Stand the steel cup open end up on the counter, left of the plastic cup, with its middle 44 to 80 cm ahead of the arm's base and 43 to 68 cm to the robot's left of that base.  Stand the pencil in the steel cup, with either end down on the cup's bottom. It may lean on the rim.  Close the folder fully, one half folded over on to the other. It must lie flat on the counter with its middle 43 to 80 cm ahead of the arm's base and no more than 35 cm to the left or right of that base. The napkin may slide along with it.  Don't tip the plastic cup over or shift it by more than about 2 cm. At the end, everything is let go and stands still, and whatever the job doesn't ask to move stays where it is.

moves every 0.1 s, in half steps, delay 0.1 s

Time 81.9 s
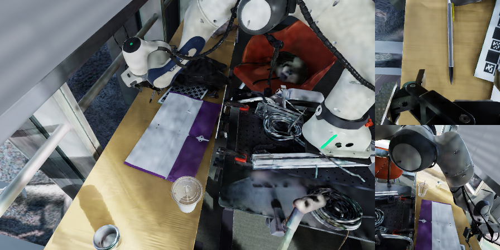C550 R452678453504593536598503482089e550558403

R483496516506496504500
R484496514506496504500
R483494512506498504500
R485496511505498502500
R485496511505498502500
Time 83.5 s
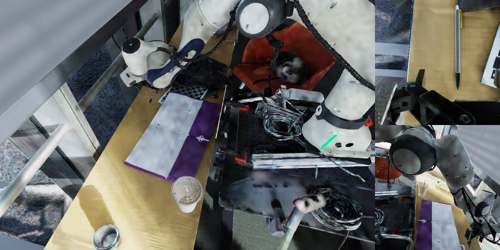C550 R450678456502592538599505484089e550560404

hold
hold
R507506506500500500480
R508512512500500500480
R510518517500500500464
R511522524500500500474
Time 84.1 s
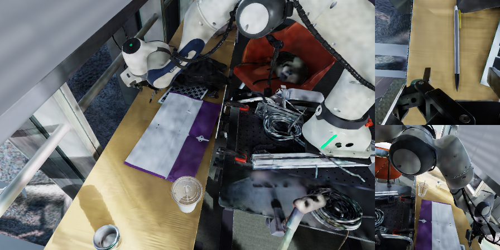C550 R450679456502592538598505483071e550561404

R509524525499500503467
R504526524499500503477
R501528522499498503477
R495530518500496504488
R492530512502496504489
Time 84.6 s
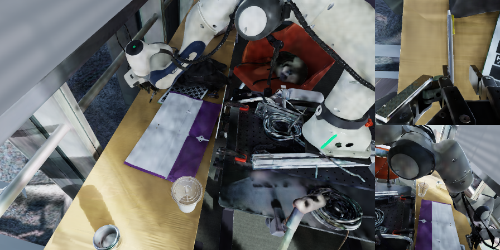C550 R453683459504593538598503481029e550563405

R491532510
R489528509
R489524509502496504500
R486518508502496504500
R486516508502494504500
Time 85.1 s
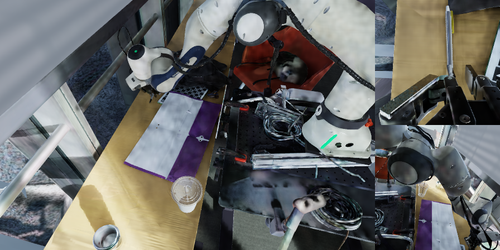C550 R454688460504593537598503481021e550567406

R486510508502494504500
R487508506502494504500
R489508505502494504500
R491506504501494502500
R491506504501494502500
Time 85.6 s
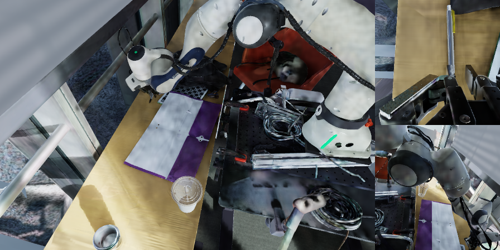C550 R453688460504593538598504480021e550569405

R493506503501494502500
R493506503
R496506502
R498504501500498500479
R498498501498500501479
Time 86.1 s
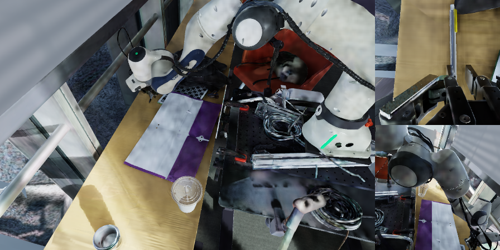C550 R452690461502592538598505483019e550570405

R498496501498500501482
R499494498498502501492
R501496497498502501493
R503498497498502501493
hold
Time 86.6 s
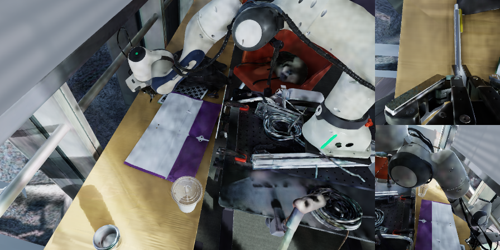C550 R452689461502592538598505483008e550570405

hold
R504498498
hold
R504482498
R504468498
R506442495
R511424491
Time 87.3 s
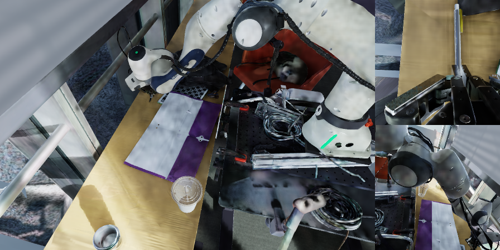C550 R451688461501592538598506483007e550569405

R519406483
R525396478
R531402477
R535414476498502495493
R537444479498502495493
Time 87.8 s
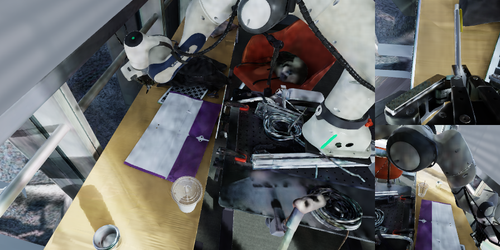C550 R450672460499592539598508484007e551557405

R534470483498502495493
R530488484498502495493
R525498487498504495493
R519498489
R516496491
